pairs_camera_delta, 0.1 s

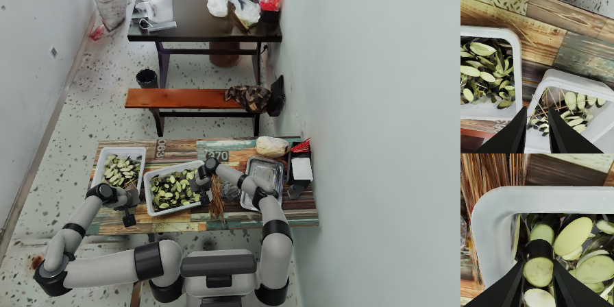R -143 186 1314, -2 50 86, -96 23 -15, 26. L -424 214 1126, -6 35 94, -95 27 -16, 20. Camera 1310, 1 -51 -86

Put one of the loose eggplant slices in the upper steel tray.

R: grip=-7 | L: position x=+0 y=+0 z=+0
